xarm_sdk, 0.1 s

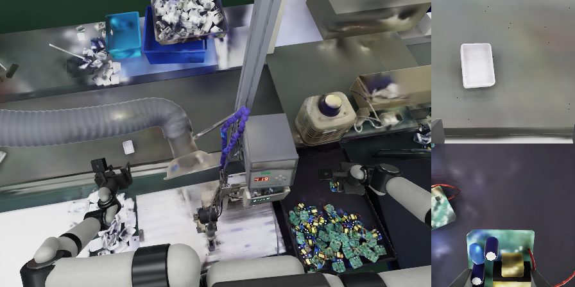R 279 -376 129, 2 6 -100, 98 -18 1, 28. L 439 395 103, 89 -12 -44, -2 -97 22, 66. Camera 24 81 1063, 44 -4 -90, -10 -100 0
right.set_servo_cartesian([278.8, -376.0, 128.6, 179.5, -3.8, 79.9])
right.set_gripper_position(266)
left.set_servo_cartesian([439.1, 394.8, 102.6, 153.1, -60.2, 22.5])
left.set_gripper_position(628)

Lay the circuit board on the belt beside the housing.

right.set_servo_cartesian([276.6, -371.9, 187.0, 178.1, -6.7, 80.4])
right.set_gripper_position(0)
left.set_servo_cartesian([396.0, 402.8, 139.9, 140.5, -57.6, 30.3])
left.set_gripper_position(640)
